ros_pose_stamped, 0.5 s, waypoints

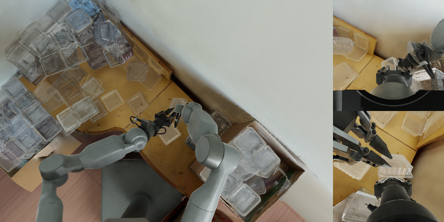R 554 -297 10, 16 0 -99, 94 -29 15, 0. L 549 -226 115, 56 -63 -54, -47 -78 41, 26. Camera 346 -172 1479, 14 -1 -99, -2 -100 0
right_pose: {position: {x: 0.5536, y: -0.2965, z: 0.0104}, orientation: {x: 0.800, y: 0.594, z: 0.064, w: 0.049}}
right_gripper: {position: 0.0000}
left_pose: {position: {x: 0.5488, y: -0.2258, z: 0.1153}, orientation: {x: 0.867, y: -0.143, z: 0.371, w: 0.301}}
left_gripper: {position: 0.0261}

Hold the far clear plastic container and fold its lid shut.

right_pose: {position: {x: 0.5503, y: -0.3004, z: 0.0352}, orientation: {x: 0.800, y: 0.595, z: 0.061, w: 0.048}}
left_pose: {position: {x: 0.5456, y: -0.2375, z: 0.1091}, orientation: {x: 0.842, y: -0.241, z: 0.400, w: 0.270}}
left_gripper: {position: 0.0260}
